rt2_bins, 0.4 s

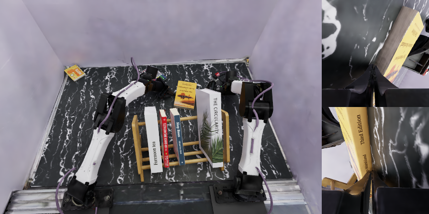R 489 -210 8, 31 85 -43, -15 -40 -90, 0. L 518 -75 11, 35 -68 -65, 30 -58 76, 0. Camera -119 4 830, 56 -1 -83, -4 -100 -2

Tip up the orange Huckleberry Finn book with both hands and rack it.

0 128 129 128 128 128 128 255 128 128 128 128 128 128 255
